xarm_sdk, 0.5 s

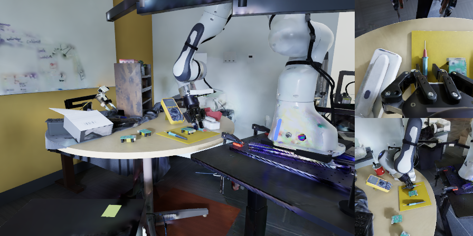R 451 9 21, -40 -3 -91, -9 100 0, 37. Camera -335 761 304, 77 -60 -21, -62 -79 -1
arm.set_servo_cartesian([451.1, 9.1, 20.5, 179.9, -23.9, -174.9])
arm.set_gripper_position(359)

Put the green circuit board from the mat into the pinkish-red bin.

arm.set_servo_cartesian([454.1, 30.8, 72.6, 180.0, -21.6, -175.0])
arm.set_gripper_position(623)
